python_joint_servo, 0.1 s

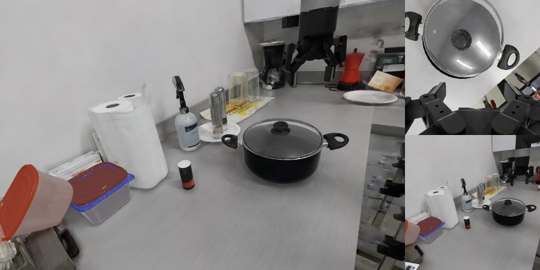R joints -202 -98 116 -107 -90 23, 433 -29 296, -1 1 -100, -71 -70 0, 85. Camera 318 522 430, 61 -65 -45, -77 -63 -13
arm.servo_j([-3.526, -1.709, 2.023, -1.876, -1.564, 0.405])
arm.gripper.move(0.085)

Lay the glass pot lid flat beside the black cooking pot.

arm.servo_j([-3.511, -1.459, 2.011, -2.123, -1.567, 0.483])
